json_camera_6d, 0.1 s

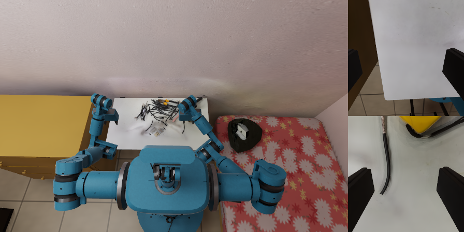R 103 44 1352, -1 46 89, 100 -1 2, 57. L -434 45 1306, 0 48 88, 100 3 -2, 72. Camera 1274, 1 -49 -87
{"right": {"position": [0.103, 0.044, 1.352], "rotation": [-0.017, -0.887, 0.462, 1.000, -0.011, 0.015], "gripper": 0.057}, "left": {"position": [-0.434, 0.045, 1.306], "rotation": [0.036, -0.877, 0.479, 0.999, 0.032, -0.017], "gripper": 0.072}}

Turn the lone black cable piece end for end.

{"right": {"position": [0.094, 0.048, 1.367], "rotation": [-0.027, -0.874, 0.485, 1.000, -0.024, 0.014], "gripper": 0.056}, "left": {"position": [-0.436, 0.044, 1.306], "rotation": [0.035, -0.879, 0.476, 0.999, 0.031, -0.017], "gripper": 0.072}}
